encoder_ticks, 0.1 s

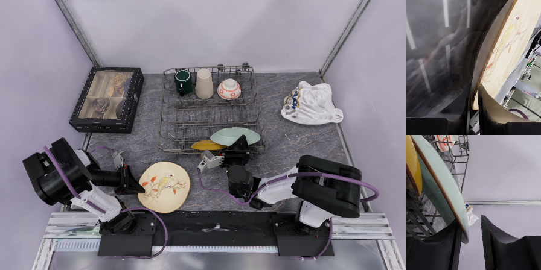R joints 67 95 24 64 64 -79, 267 -99 150, 100 5 -7, 7 -9 99, 25. L joints 39 96 32 -56 43 42, 124 279 21, 13 -76 -63, 11 -62 78, 7. Camera -109 15 853, 49 3 -87, 1 -100 -3
2806,3134,2317,2779,2777,1155,25,2493,3145,2414,1406,2532,2524,7

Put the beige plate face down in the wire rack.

2872,3094,2261,2698,2832,1203,25,2493,3141,2399,1415,2546,2517,0
